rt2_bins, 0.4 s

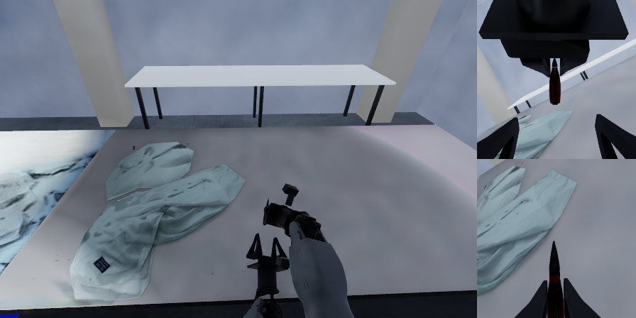R 718 -47 208, 80 35 -49, 9 -88 -48, 14. L 632 -35 162, 95 -6 31, 10 -88 -46, 67. Base. Camera 154 62 828, 81 -1 -58, 0 -100 0

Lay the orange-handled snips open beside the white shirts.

0 128 128 128 128 128 128 255 136 130 121 129 137 131 99 128 128 128
